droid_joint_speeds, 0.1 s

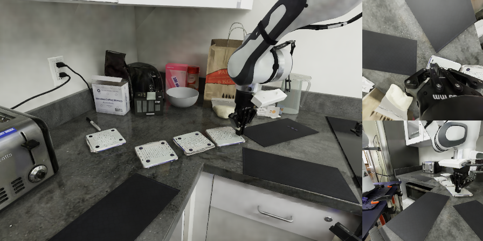R joints -18 37 10 -107 -11 144 -19, 627 -91 46, -1 0 -100, -28 96 0, 11. Camera 42 357 447, 84 -30 -46, -33 -95 3

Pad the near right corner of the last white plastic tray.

[0.02, 0.05, -0.01, -0.01, -0.01, 0.05, 0.02, 1.00]
